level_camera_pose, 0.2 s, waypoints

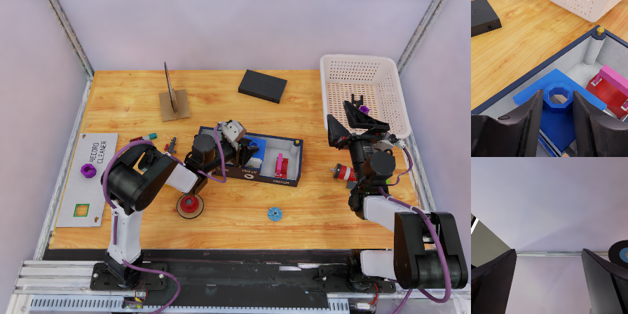R 275 704 538, -9 -18 98, -29 94 15, 71. L 51 875 545, 82 10 57, 58 -7 -81, 32. Camera 974, 0 87 50, 100 0 0
R569676385491482598471594515071 L513719386582510557558493419032

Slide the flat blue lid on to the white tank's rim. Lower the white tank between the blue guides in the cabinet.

R569676384491482598470594515071 L513719386582511557558493419000
